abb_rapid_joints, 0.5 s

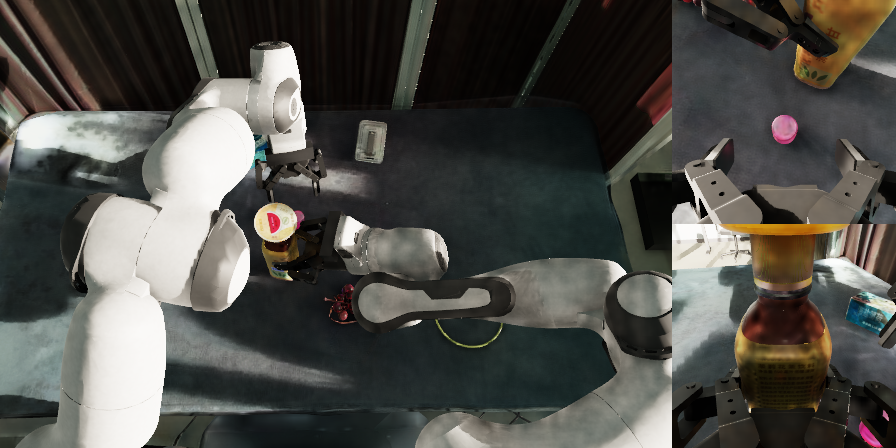R joints -57 77 61 -144 -36 186 -113, 446 74 104, 14 89 -43, 99 -15 1, 54. L joints -16 41 4 -87 -15 103 114, 576 64 96, -43 -11 -89, -26 97 0, 85. Camera 21 -37 1142, 43 1 -90, 5 -100 1
T_ROB_R: MoveAbsJ [-57.3,76.9,61.0,-144.0,-36.3,185.7,-112.8], vmax, fine, tool0;
T_ROB_R: g_MoveTo 53.6;
T_ROB_L: MoveAbsJ [-16.1,41.3,4.3,-87.0,-15.4,103.4,114.1], vmax, fine, tool0;
T_ROB_L: g_MoveTo 84.9;

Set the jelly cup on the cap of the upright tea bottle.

T_ROB_R: MoveAbsJ [-57.4,75.9,61.0,-144.3,-36.0,185.3,-112.3], vmax, fine, tool0;
T_ROB_R: g_MoveTo 39.7;
T_ROB_L: MoveAbsJ [-16.0,41.5,4.2,-86.7,-15.5,103.4,114.2], vmax, fine, tool0;
T_ROB_L: g_MoveTo 85.0;
